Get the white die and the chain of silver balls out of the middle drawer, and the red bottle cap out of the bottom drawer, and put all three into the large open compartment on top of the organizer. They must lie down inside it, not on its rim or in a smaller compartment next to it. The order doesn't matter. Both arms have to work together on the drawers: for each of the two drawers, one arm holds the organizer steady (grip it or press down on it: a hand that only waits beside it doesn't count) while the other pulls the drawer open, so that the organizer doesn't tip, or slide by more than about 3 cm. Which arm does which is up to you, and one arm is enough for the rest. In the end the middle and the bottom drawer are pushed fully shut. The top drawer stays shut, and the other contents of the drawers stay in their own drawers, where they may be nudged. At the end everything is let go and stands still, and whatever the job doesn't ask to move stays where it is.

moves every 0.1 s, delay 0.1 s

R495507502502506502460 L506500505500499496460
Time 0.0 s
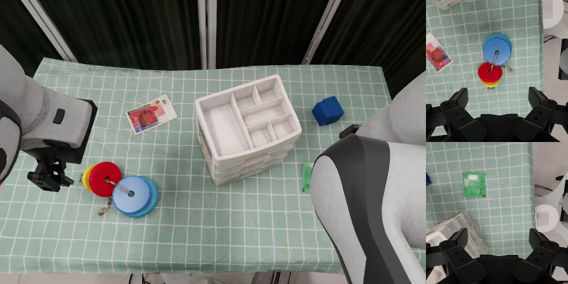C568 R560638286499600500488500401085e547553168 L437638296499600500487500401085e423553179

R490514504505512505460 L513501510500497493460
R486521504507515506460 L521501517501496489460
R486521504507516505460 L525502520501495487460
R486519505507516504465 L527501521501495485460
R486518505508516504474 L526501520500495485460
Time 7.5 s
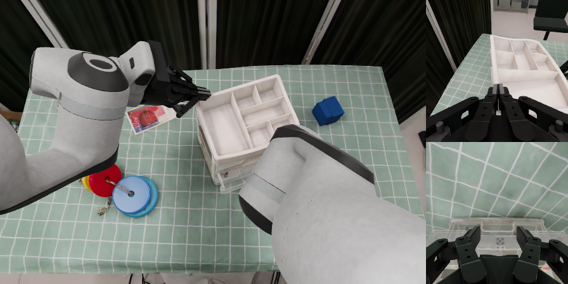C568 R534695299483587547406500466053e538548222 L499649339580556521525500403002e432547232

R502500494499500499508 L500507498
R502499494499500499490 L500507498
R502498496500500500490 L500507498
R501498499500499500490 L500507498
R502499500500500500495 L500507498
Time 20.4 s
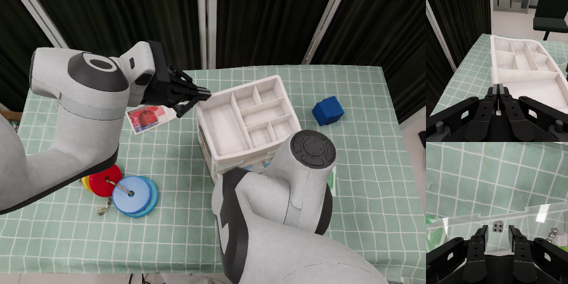C568 R539691289500600500402500481030e527549207 L499649339580556521525500403002e432547232

R500508501 L499507498
R501508501 L499507498
R500505502 L499507498
R500503501500500500470 L499507498
R499501501500500500470 L499507498
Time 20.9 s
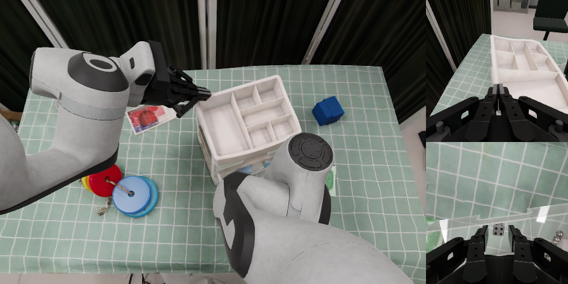C568 R540694289500600500402500482026e530548210 L499649339580556521525500403002e432547232

R499501501500500500475 L499507498
R500500501500500500484 L499507498
R500500501500500500485e498501500 L499507498
R500500501500500500485 L499507498
R500500500500500501485 L499507498
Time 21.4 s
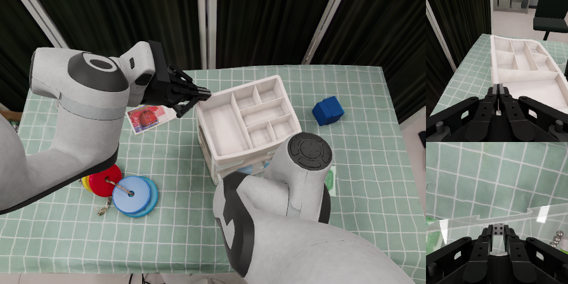C568 R540694290500600500402500482015e530548211 L499649339580556521525500403002e432547232

L499507498
L499507498
L499507498
L499507498
R499489501 L499507498
R499478501 L499507498
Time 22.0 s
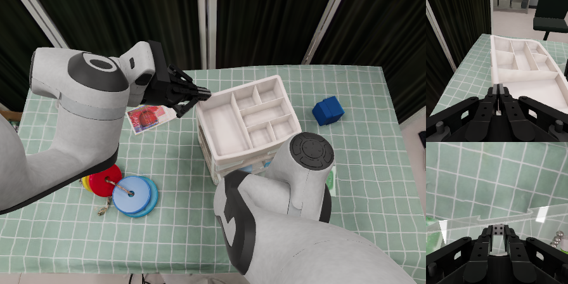C568 R540694290499600499402499482015e528549208 L499649339580556521525500403002e432547232

R497459503 L499507498
R495451502500499499490 L499507498
R491445499501498499490 L499507498
R487445495500497498490 L499507498
R483445493500496498490 L499507498
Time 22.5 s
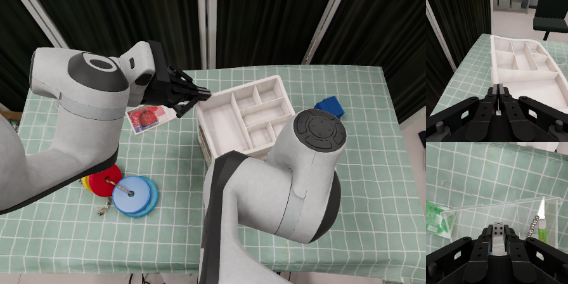C568 R537672290501600501402502479015e516555187 L499649339580556521525500403002e432547232

R484445495500496497490 L499507498
R479454511501496497490 L499507498
R475463525500496497490 L499507498
R472482542500496497490 L499507498
R476495550499497497490 L499507498
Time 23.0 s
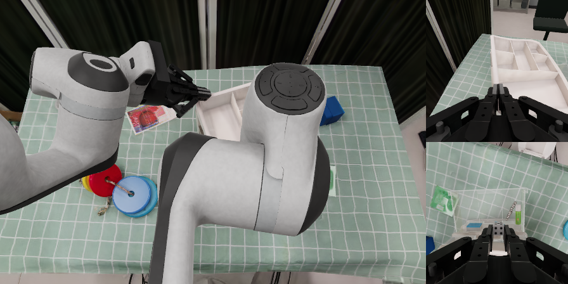C568 R524649295506600503405507471015e512560176 L499649339580556521525500403002e432547232

R479509548500497497490 L499507498
R480514541500497497490 L499507498
R489526524 L499507498
R496536512 L499507498
R503532504 L499507498
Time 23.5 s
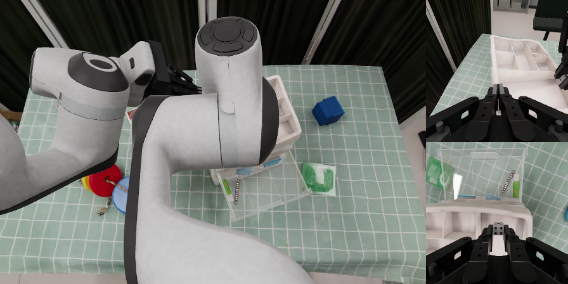C568 R514658313510599503406510466015e516553199 L499649339580556521525500403002e432547232

R502520503 L499507498
R500506503 L499507498
R501501502 L499507498
R501500502501500500514 L499507498
R501500502500500500509 L499507498
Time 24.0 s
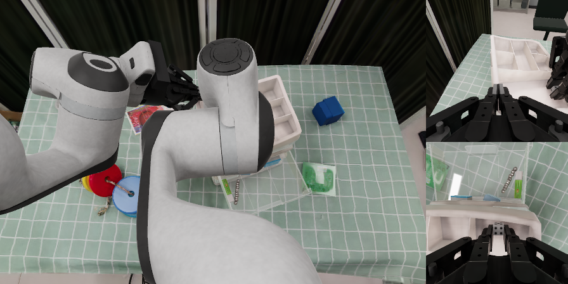C568 R514663314510599503406511466015e517553203 L499649339580556521525500403002e432547232

R501500501500500500509e505498503 L499507498
R501499501 L499507498
R501499502 L499507498
L499507498
L499507498
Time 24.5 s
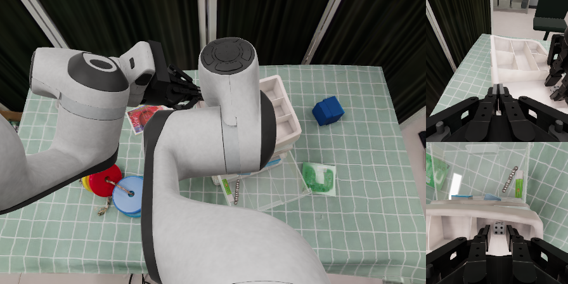C568 R515663314510599503406510467024e517552203 L499649339580556521525500403002e432547232

L499507498
L499507498
L499507498
R501489499 L499507498
R501479499 L499507498
R503467492500501501500 L499507498
R503463487500503502500 L499507498
R506475478502510507500 L499507498
R508488475502517511500 L499507498
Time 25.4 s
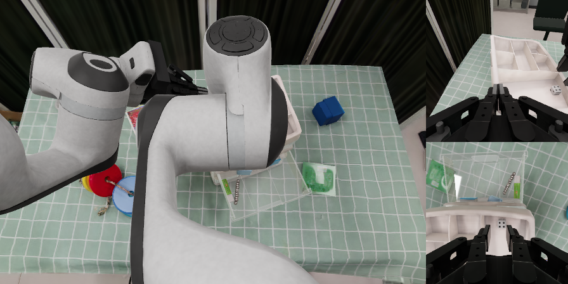C568 R516650311508600504404508472024e516554194 L499649339580556521525500403002e432547232

R512501470503519512500 L499507498
R510501470503518512500 L499507498
R506504473503518512500 L499507498
R506508477503518512500 L499507498
R505526485502511508500 L499507498
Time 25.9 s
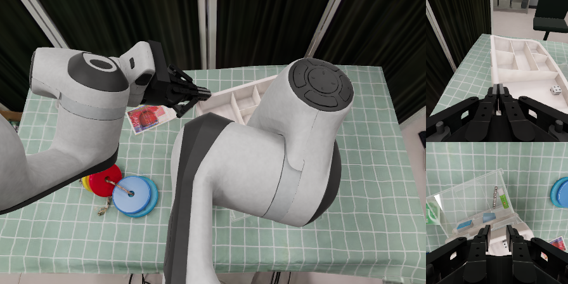C568 R521651297487599509401486510024e514558179 L499649339580556521525500403002e432547232

R504541489502504503500 L499507498
R500551497 L499507498
R498548504 L499507498
R497536507 L500507498
R499528506 L499507498
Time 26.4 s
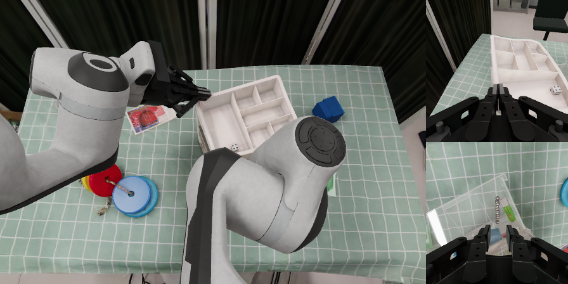C568 R522674294485598510402483513024e517555183 L499649339580556521525500403002e432547232

R500513503 L499507498
R499504501 L499507498
R500498501 L499507498
L499507498
L499507498
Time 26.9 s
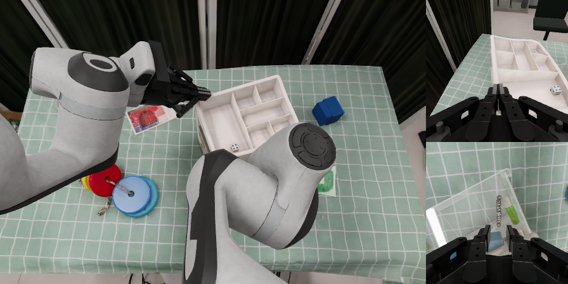C568 R522677295485598511402483513024e519553190 L499649339580556521525500403002e432547232

L499507498
L499507498
L499507498
L499507498
L499507498
R498511501 L499507498
R496521502 L499507498
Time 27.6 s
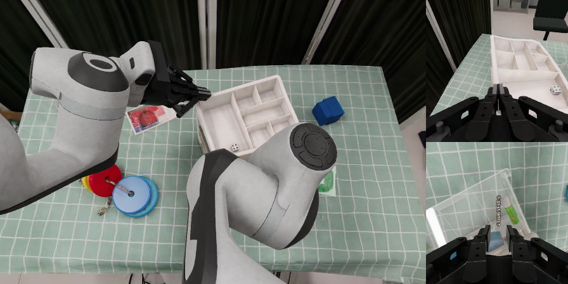C568 R522677295484598511402483513024e520552192 L499649339580556521525500403002e432547232

R496527504 L499507498
R497522505 L499507498
R497516505 L499507498
R496513503 L499507498
R497511503 L499507498
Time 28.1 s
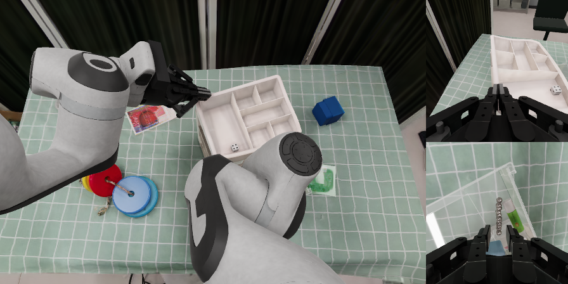C568 R520687296484598511402483513024e525549204 L499649339580556521525500403002e432547232

R498507502 L499507498
R498506502 L499507498
R498506502 L499507498
R497508502 L499507498
R498508502 L499507498
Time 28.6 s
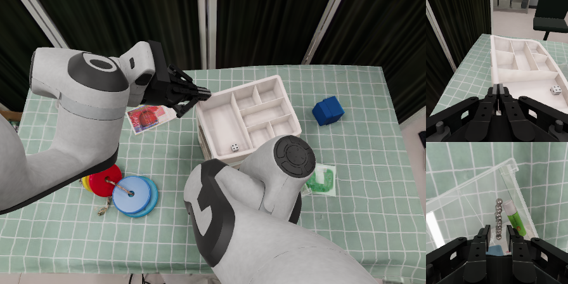C568 R519692297484598511402483513024e530548211 L499649339580556521525500403002e432547232

R498506502 L499507498
R499503501500500500476 L499507498
R499500501500500500476 L499507498
R498500501500500500481 L499507498
R498500501500500500490 L499507498
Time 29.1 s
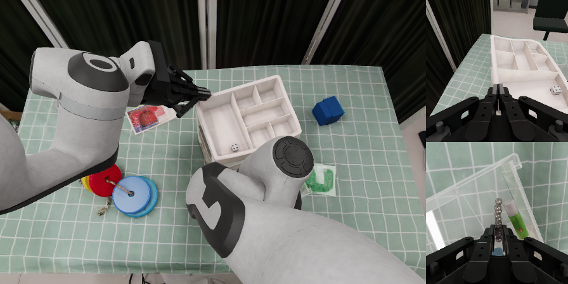C568 R519693297484598511402483513009e534548216 L499649339580556521525500403002e432547232

R498500501500500500491 L499507498
R499500500500500501491 L499507498
R500500500500500501491 L499507498
Re497500498 L499507498
Re496501498 L499507498
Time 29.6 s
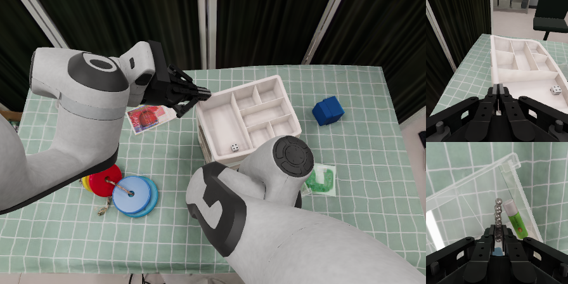C568 R519693297484598511402482513009e534548215 L499649339580556521525500403002e432547232

L499507498
L499507498
L499507498
L499507498
L499507498
R501489499 L499507498
R503478498 L499507498
R503461497 L499507498
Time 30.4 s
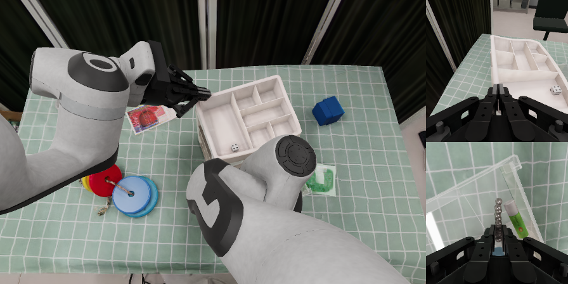C568 R520691297483598511403482513009e531549211 L499649339580556521525500403002e432547232

R504455494 L499507498
R505448493500497500491 L499507498
R502446493500494500491 L499507498
R498445495499493500491 L499507498
R498446497499493500491 L499507498
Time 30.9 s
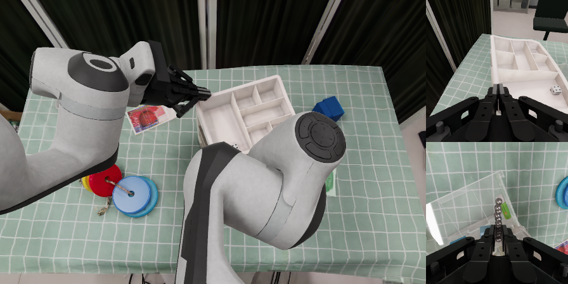C568 R520665295483598511402482506009e515556182 L499649339580556521525500403002e432547232

R494456515499492499491 L499507498
R488466530499491499491 L499507498
R482486547498492500491 L499507498
R483498553498493500491 L499507498
R485511549500494499491 L499507498
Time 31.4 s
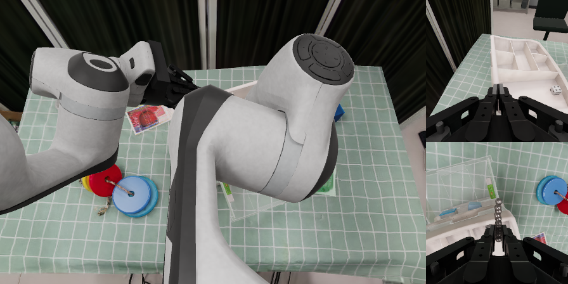C568 R513647308481598508402482491009e518554187 L499649339580556521525500403002e432547232

R485516541500495499491 L499507498
R492528523 L499507498
R497536512 L499507498
R503532504e522496523 L499507498
R500522502e519497517 L499507498
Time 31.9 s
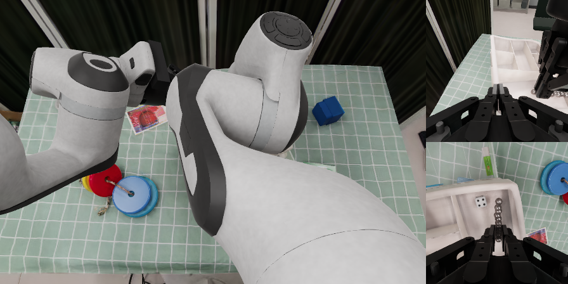C568 R508659322481598506403482485009e529548210 L499649339580556521525500403002e432547232

R500508503 L499507498
R501503501 L499507498
R501500501500500499514 L499507498
R501500500500500500510 L499507498
R501500500500500500510 L499507498
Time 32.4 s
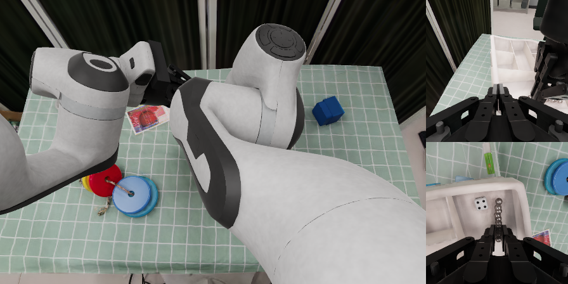C568 R508663322481598506403482485014e533548214 L499649339580556521525500403002e432547232

L499507498
L499507498
L499507498
L499507498
L499507498
L499507498
L499507498
Re485503496 L499507498
Re471507493 L499507498
Re462511490 L499507498
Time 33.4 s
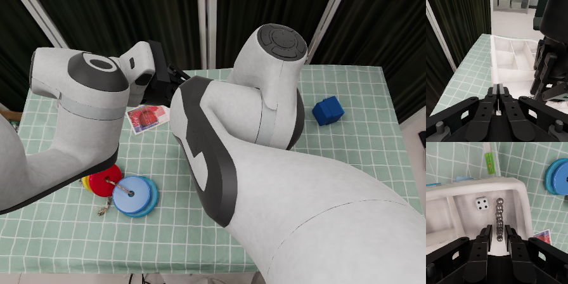C568 R509663322481598506403482485019e529549213 L499649339580556521525500403002e432547232

R498499501e464512491 L499507498
Re464514494 L499507498
R502504500e459518494 L499507498
R499504500e455522492 L499507498
R497503500e454525492 L499507498
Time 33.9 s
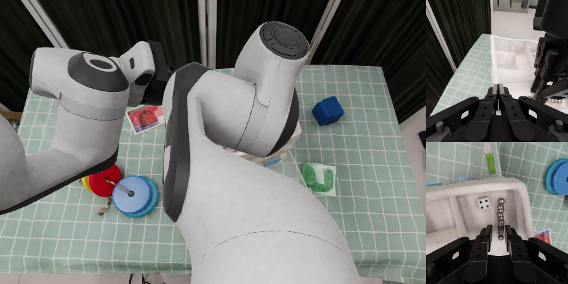C568 R509662322481598506403482485019e517553209 L499649339580556521525500403002e432547232

R500503501 L499507498
R501502501 L499507498
R500502501 L499507498
L499507498
L499507498
